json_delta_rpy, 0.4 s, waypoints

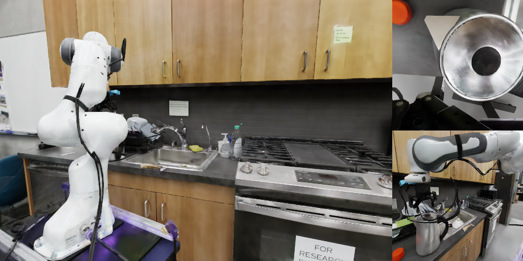R 459 484 401, 9 -7 -99, 28 -96 10, 89. Camera -374 -591 501, 88 45 -14, 46 -89 0

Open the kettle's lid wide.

{"arm": {"position": {"x": 8.9, "y": 11.6, "z": -23.0}, "rotation": {"roll": -1.2, "pitch": 3.9, "yaw": 1.0}}}
